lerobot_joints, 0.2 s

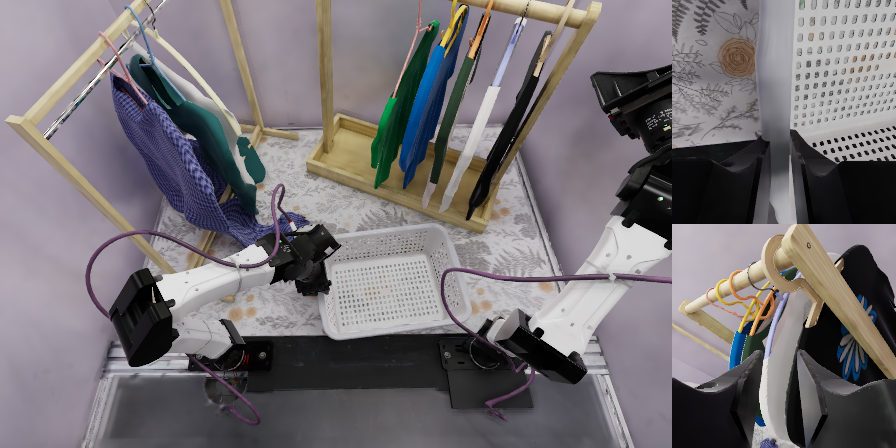R joints -40 70 110 -34 -40 45, 285 -377 564, 100 1 8, 6 -76 -65, 29. L joints -55 74 51 -47 -5 -63, 139 79 92, 27 -22 -94, 13 -96 26, 14. Camera -191 30 943, 52 2 -86, 0 -100 -2
{"right_j1.pos": -40.2, "right_j2.pos": 70.1, "right_j3.pos": 109.6, "right_j4.pos": -33.8, "right_j5.pos": -40.0, "right_j6.pos": 44.8, "right_grip.pos": 32, "left_j1.pos": -55.0, "left_j2.pos": 74.2, "left_j3.pos": 51.1, "left_j4.pos": -47.4, "left_j5.pos": -4.7, "left_j6.pos": -63.2, "left_grip.pos": 15}

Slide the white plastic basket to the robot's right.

{"right_j1.pos": -40.2, "right_j2.pos": 70.1, "right_j3.pos": 109.6, "right_j4.pos": -33.8, "right_j5.pos": -40.0, "right_j6.pos": 44.8, "right_grip.pos": 32, "left_j1.pos": -59.5, "left_j2.pos": 80.1, "left_j3.pos": 57.2, "left_j4.pos": -47.8, "left_j5.pos": -7.7, "left_j6.pos": -69.9, "left_grip.pos": 0}
